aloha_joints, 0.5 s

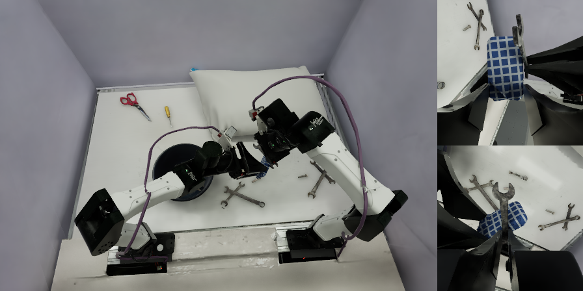R joints 39 85 100 -82 3 7, 220 -125 263, 33 21 -92, 53 -85 0, 10. L joints -53 82 51 13 19 -71, 195 -91 227, 28 -92 -28, -12 -32 94, 53. Camera -111 41 969, 47 -1 -88, -3 -100 -1
[-0.925, 1.423, 0.891, 0.230, 0.340, -1.245, 0.62, 0.680, 1.481, 1.740, -1.424, 0.047, 0.126, 0.12]

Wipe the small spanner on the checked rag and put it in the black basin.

[-0.792, 1.395, 0.882, 0.258, 0.331, -1.256, 0.14, 0.677, 1.482, 1.743, -1.452, 0.043, 0.124, 0.00]
